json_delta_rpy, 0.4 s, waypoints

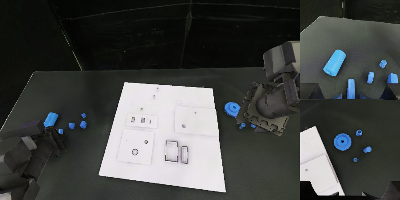R 346 -294 127, 34 -25 -91, -59 -81 0, 45. L 402 307 15, 88 13 -45, 14 -99 0, 35. Camera 182 -21 533, 57 -1 -82, -7 -100 -4

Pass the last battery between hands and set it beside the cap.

{"right": {"position": {"x": 0.0, "y": 0.0, "z": 0.1}, "grip": 0.60}, "left": {"position": {"x": -3.2, "y": 0.5, "z": 48.3}, "rotation": {"roll": -0.2, "pitch": 1.1, "yaw": 0.0}, "grip": 0.48}}
